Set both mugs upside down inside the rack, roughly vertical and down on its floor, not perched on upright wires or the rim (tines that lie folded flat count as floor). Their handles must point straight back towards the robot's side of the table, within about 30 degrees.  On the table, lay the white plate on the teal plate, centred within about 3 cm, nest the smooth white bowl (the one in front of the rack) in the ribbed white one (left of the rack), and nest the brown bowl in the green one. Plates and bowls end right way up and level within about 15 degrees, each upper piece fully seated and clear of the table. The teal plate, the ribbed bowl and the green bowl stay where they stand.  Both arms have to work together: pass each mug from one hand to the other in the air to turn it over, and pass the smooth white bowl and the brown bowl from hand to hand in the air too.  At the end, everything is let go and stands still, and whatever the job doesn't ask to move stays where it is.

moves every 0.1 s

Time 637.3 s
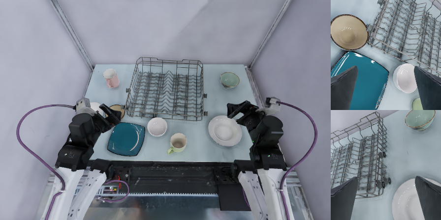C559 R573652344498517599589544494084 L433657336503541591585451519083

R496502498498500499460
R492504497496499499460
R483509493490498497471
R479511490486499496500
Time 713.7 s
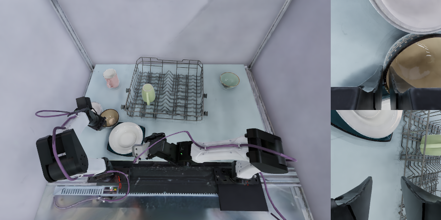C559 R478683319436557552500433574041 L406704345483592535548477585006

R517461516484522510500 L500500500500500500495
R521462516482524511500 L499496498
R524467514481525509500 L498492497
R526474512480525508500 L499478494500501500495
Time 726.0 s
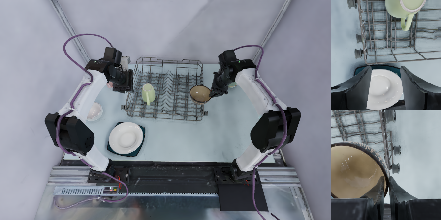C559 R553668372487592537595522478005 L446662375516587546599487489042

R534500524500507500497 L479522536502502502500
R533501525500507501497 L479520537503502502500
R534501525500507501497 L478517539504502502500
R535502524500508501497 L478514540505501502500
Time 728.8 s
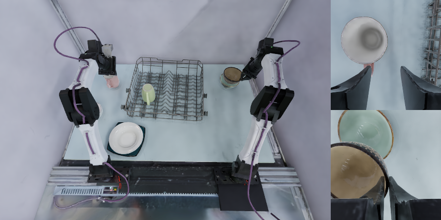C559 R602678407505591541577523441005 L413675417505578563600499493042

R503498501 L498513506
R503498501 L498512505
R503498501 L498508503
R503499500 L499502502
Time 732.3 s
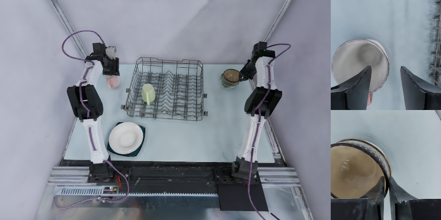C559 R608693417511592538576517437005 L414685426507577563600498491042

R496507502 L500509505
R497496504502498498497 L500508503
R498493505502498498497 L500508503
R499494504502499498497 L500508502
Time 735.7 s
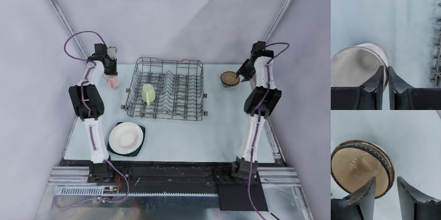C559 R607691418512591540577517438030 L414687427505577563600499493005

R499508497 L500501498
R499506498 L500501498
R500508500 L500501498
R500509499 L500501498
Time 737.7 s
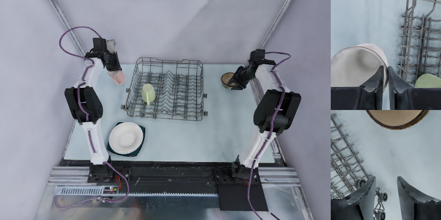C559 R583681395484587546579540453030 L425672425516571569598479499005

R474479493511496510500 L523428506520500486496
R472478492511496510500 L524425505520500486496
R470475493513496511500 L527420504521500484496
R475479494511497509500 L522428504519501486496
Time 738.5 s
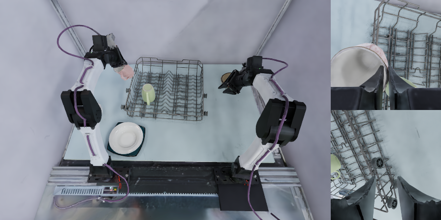C559 R570677387467579552575556463030 L436660424527559576591459499005

R476480492510496509500 L523428499519502486496
R470477488511495511500 L528421495520503483496
R479477496510496508500 L522426497519503486496
R478480493510496509500 L522427496519502486496
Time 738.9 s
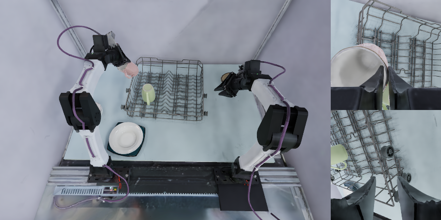C559 R563675383460574554572562469030 L442654422532553578587450498005

R472478489511495511500 L526424491519503482496
R477481490509496510500 L522430493518503485496
R470477486510495512500 L528424487519504481496
R479476495510496509500 L521427492519503485496
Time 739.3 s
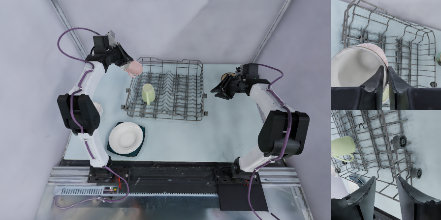C559 R557673379452568555568568474030 L447650419537547580581441497005

R479480493509496509500 L521428491518503485496
R473478489510495511500 L525425485519503482496
R478481490509496509500 L520431488518503485496
R471478484510495512500 L525429480518504481496
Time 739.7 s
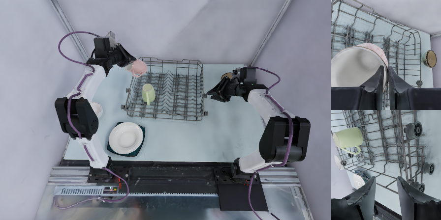C559 R551672375446563556564574479030 L452646416541541581574433497005

R479477492510496509500 L520429486518504485496
R479480491509496510500 L519431486518504485496
R474478488510495511500 L522429478519504482496
R467478482511493514500 L527430470519504478496
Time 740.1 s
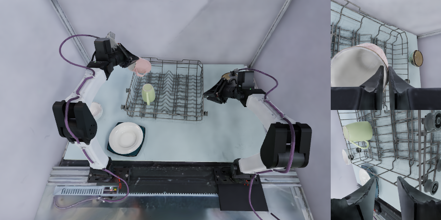C559 R545670371440556557559579485030 L457642412545535582567426495005

R472479484510494512500 L523434473518504480496
R482478493509496509500 L518432483518504485496
R487478497509497508500 L513430488519503486496
R479480490509496510500 L516437478518503483496
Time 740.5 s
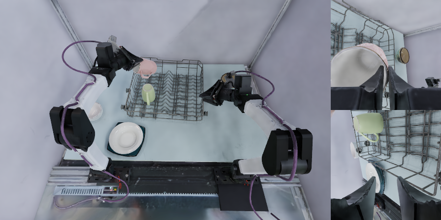C559 R539667368434549557554583490030 L462639407549528583558419493005

R470479481510494512500 L520441464517503479496
R466476477511493513500 L522441459517504477496
R476475486510495511500 L518436471518503481496
R479474488511495512500 L515435472520503480496
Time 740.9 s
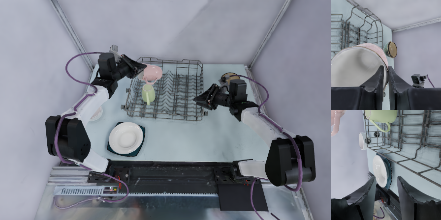C559 R530665362427541555547588497030 L468639396553521582547412492005

R477476487511495512500 L514440468519502479496
R470478480511493514500 L516449458517502477496
R467474476511492514500 L518452454517502476496
R468471478512493515500 L518450455518502476496
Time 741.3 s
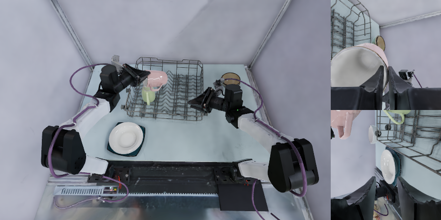C559 R522663355421532552539592504030 L474641384557513581534406491005

R470470479513494515500 L513451457518501475496
R479474486511496513500 L506447470518500479496
R480475487511497513500 L505450471518499479496
R480473486511497513500 L505453469518499479496
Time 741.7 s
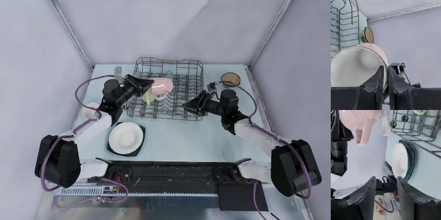C559 R514660350415520548529595512030 L478643374559504581522403489005

R477474483511497513500 L507460463517499478496
R481476484510497512500 L506459468516500480496
R485476488510499511500 L503455474516500480496
R489478492509500511500 L499451480516498480496
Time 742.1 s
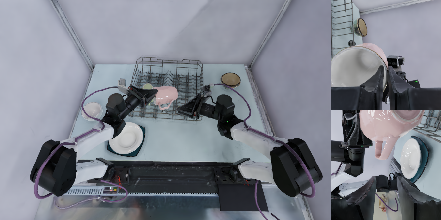C559 R508657344411511544521596518030 L482647364561499579514402488005

R489480492508500510500 L497452481516498481496
R490482492507499509500 L498454482516498482496
R492486494506500508500 L499453484515499483496
R495489496505501506500 L498453487515499484496
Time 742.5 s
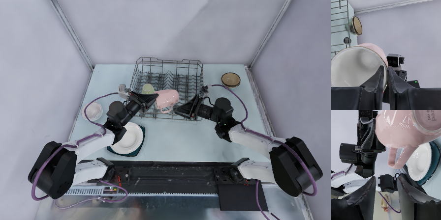C559 R504654341409504542515596523030 L484649359560494580508401487005

R496491497504501506500 L496453489514499485496
R497491497504501505500 L496453489514499485496
R496492497504500505500 L496454489514499485496
R496493496503500505500 L497456488514499485496
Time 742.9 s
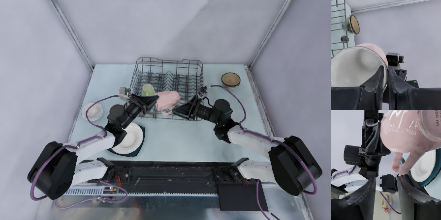C559 R502652340409501541512596525030 L484649357560492580505401486005

R497494497503500505500 L496456490514499486496
R499494498502501504500 L495455493513499487496
R501494500503502504500 L494453495513499487496
R501494500502502503500 L494453496513499487496
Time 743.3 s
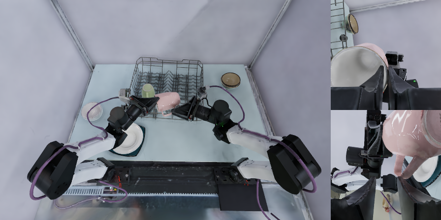C559 R501652339409500541511596525030 L485649356559490580504401485005

R501494500502501503500 L495453496513499488496
R501495500502501503500 L495454496512499488496
R501495500502501503500 L495457496512500489496
R501497500 L497463497511500491496
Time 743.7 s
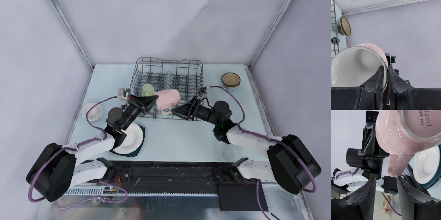C559 R502651339409497542509596527030 L484644355558483580499402480005

R501498500 L498471498509500493496
L500480499506500496496
L500486501504500498496
L500491502
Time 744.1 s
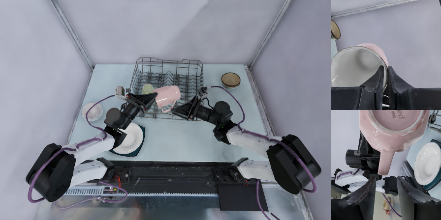C559 R502651339409496542508596528030 L483639354557476578494403475005

L500494501
hold
L501503500
L501503500
L501503500
L501503501
L500503501
L500503501
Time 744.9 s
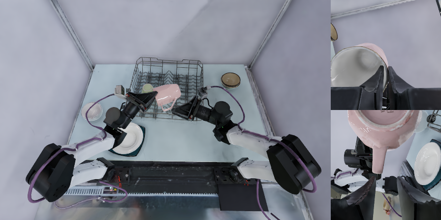C559 R502651339409496542508596527030 L483637355557475578493404474005

L501503500
L501503500
hold
hold
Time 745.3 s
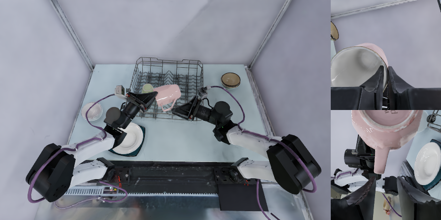C559 R502651339409496542508596527030 L483638355557476578494404474005

hold
hold
R500500500498500499512
R500499500496500498512
R499496500492501497509
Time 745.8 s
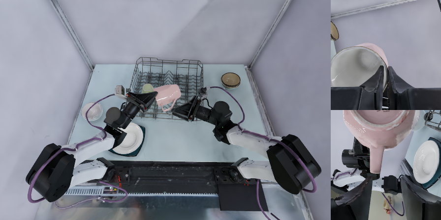C559 R502653339409499542510597524041 L483638355557476578494404474005

R499489500490502497500
R496482502490502497500
R492479504490502498500
R493485504492502498500
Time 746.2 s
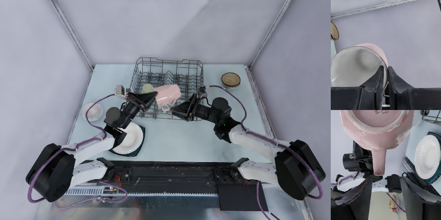C559 R501650339410507543514598513042 L483638355557476578494404474005

R492491504494502498500
R493493505496502499500
R491489506
R491487507
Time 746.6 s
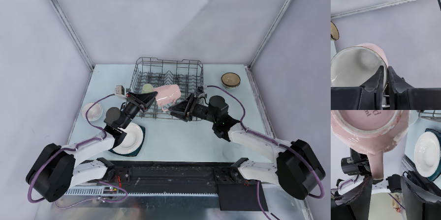C559 R499651340411512543517598507042 L483638355557476578494404474005

R491489508
R490489508
R492488507
R494487506502500502500
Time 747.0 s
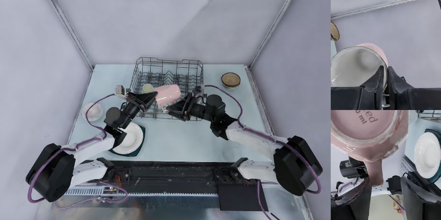C559 R497652341411513543517598505042 L483638355557476578495404474005

R497487505503500502500
R497487504503500502500
R498487504503500502500
R498487504503500502500
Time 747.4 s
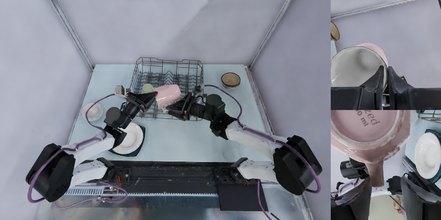C559 R496651341411513543517598506042 L483638355557476578495404474005

R498488503503500502500
R499492502
R499496501
hold
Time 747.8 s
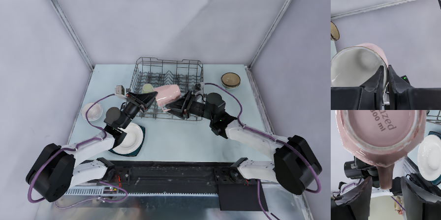C559 R496649342411511543516598507042 L483638355557476578494404474005

hold
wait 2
R500499500501500500460
R500499500501500500460
R500499500501500500473
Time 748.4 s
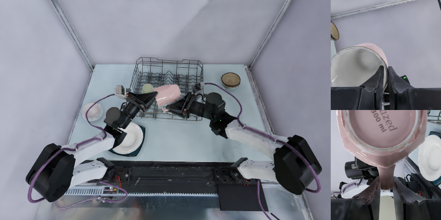C559 R496649342410511543515599507016 L483638355557475578494404474005

R500500500501500500485
R500500500501500500485
R500500500501500500485
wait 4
L500501500500500500540
L500501500500500500540
L501502500499500501540
